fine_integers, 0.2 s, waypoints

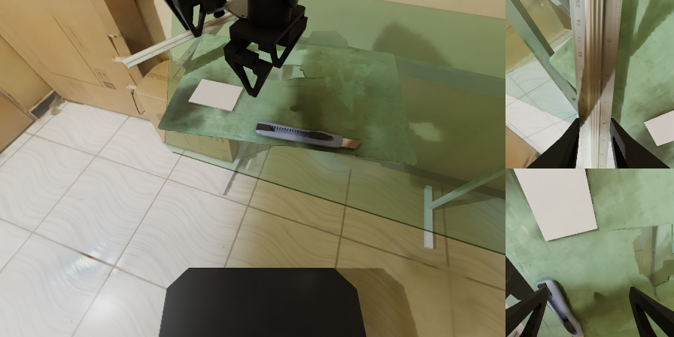R 543 5 62, 0 0 -100, 86 -51 0, 82. L 691 149 61, 1 0 -100, -76 -65 -1, 31. Base. Camera 218 26 312, 50 0 -87, 0 -100 0
54250,544,6229,-27324,-15501,-50,8249,69111,14928,6071,-28542,13083,-142,3082,0,0,0

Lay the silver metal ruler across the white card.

53571,-2472,6853,-27919,-14380,37,8422,67286,14114,6028,-29051,11770,-230,2120,0,0,-6
